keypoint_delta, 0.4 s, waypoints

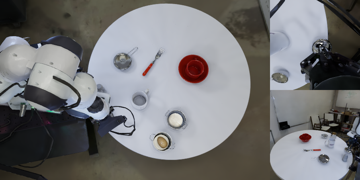R -157 1371 208, 1 100 -1, -83 1 -56, 17. Camera 1415, 0 97 25, 100 0 0

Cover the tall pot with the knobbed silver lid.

R525395491485500487509499516
